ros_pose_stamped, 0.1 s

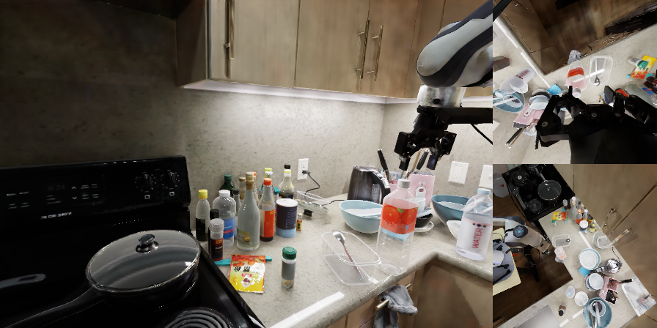R 553 -220 356, 17 -9 -98, 32 95 -3, 77. Camera 172 475 490, 89 -42 -20, -42 -91 2
pose: {position: {x: 0.5529, y: -0.2199, z: 0.3565}, orientation: {x: 0.159, y: 0.983, z: -0.029, w: 0.091}}
gripper: {position: 0.0774}

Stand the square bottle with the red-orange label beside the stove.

pose: {position: {x: 0.5747, y: -0.2410, z: 0.3548}, orientation: {x: 0.161, y: 0.982, z: -0.021, w: 0.098}}
gripper: {position: 0.0779}
